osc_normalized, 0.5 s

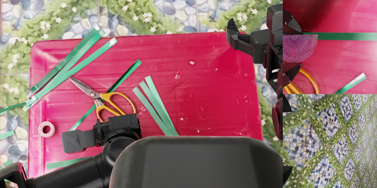R 483 -227 224, 82 12 -56, 17 -99 4, 94. L 228 90 11, 0 1 -100, 99 11 0, 57. Camera 95 42 1142, 23 -1 -97, -5 -100 0

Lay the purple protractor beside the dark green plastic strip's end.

[0.000, 0.000, 0.000, 0.000, 0.000, 0.000, -1.00, -0.009, -0.004, -0.010, 0.000, 0.000, 0.000, 0.02]
